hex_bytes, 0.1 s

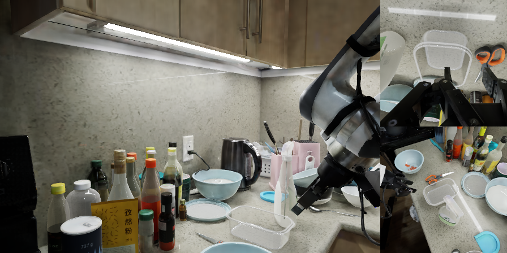R 287 264 644, -37 82 44, -65 11 -75, 46. Camera 409, 0 9 100, 100 0 0

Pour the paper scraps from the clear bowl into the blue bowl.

8008008008008008007A7
